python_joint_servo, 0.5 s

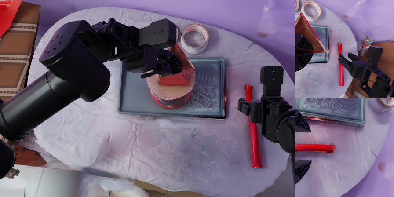R joints -12 -25 10 -99 -45 77 -18, 462 -264 67, 41 6 -91, 14 -99 0, 52. L joints -44 26 -46 -108 1 59 -65, 465 -22 281, 7 -66 -75, -100 -9 -1, 3. Camera 146 4 1182, 25 3 -97, 13 -99 0
right.servo_j([-0.218, -0.437, 0.173, -1.728, -0.781, 1.344, -0.317])
right.gripper.move(0.052)
left.servo_j([-0.772, 0.462, -0.799, -1.892, 0.010, 1.035, -1.128])
left.gripper.move(0.003)

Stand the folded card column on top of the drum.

right.servo_j([-0.249, -0.413, 0.191, -1.652, -0.754, 1.312, -0.310])
right.gripper.move(0.047)
left.gripper.move(0.016)
